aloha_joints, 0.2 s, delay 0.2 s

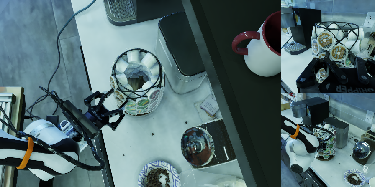R joints -1 -2 3 -147 124 122 26, 557 172 208, 66 73 -18, 74 -67 0, 60. Camera 628 -86 1157, 0 27 -96, 100 0 0
[-0.022, -0.029, 0.059, -2.574, 2.162, 2.131, 0.462, 0.67]

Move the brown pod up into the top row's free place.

[-0.023, -0.026, 0.058, -2.576, 2.163, 2.122, 0.458, 0.42]
